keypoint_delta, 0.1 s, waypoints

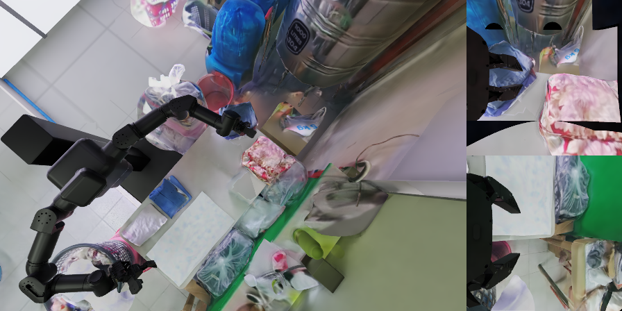R -499 1293 -588, 33 86 -39, -67 -8 -74, 107. L 97 1324 325, 32 93 18, -50 33 -80, 39. Camera 1438, 1 99 11, 100 -1 0

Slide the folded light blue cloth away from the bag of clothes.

R500500499499500502500501502 L498534505498501498503498505
